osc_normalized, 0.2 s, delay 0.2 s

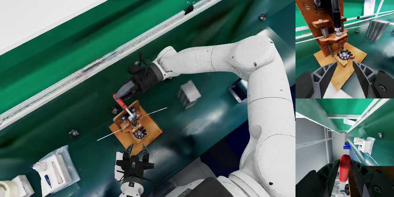R 408 -41 277, -4 100 0, 2 0 -100, 28. L 253 -9 79, 65 -53 -54, -63 -78 0, 52. Camera 148 12 975, 28 -19 -94, -57 -82 0

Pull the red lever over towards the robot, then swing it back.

[-0.015, -0.003, 0.031, 0.010, -0.106, 0.012, 0.47, 0.000, 0.000, 0.000, 0.000, 0.000, 0.000, -0.15]
